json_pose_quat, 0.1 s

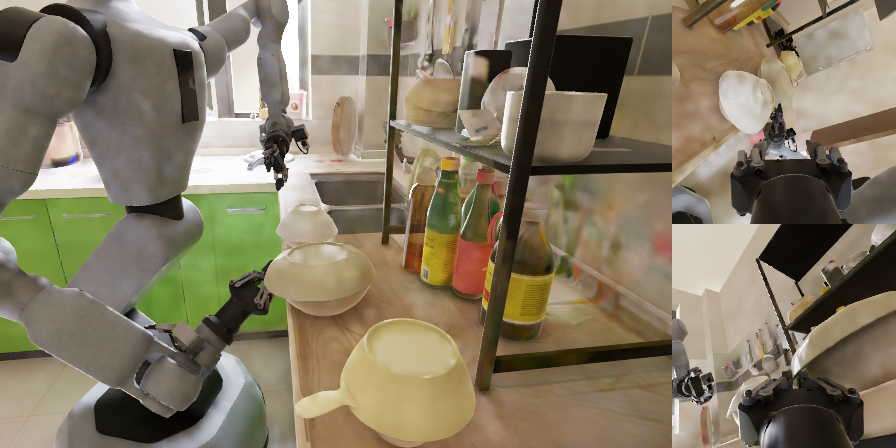R 344 -104 56, 49 69 53, 87 -39 -30, 7. L 233 150 145, 25 -92 -31, -25 -37 89, 59. Camera 573 -773 392, -18 92 -35, 98 19 1
{"right": {"position": [0.344, -0.104, 0.056], "rotation": [0.532, -0.464, -0.142, -0.693], "gripper": 0.007}, "left": {"position": [0.233, 0.150, 0.145], "rotation": [0.560, 0.809, -0.035, 0.176], "gripper": 0.059}}

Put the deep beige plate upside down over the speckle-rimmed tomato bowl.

{"right": {"position": [0.347, -0.106, 0.048], "rotation": [0.531, -0.466, -0.140, -0.693], "gripper": 0.000}, "left": {"rotation": [0.560, 0.809, -0.034, 0.176], "gripper": 0.060}}
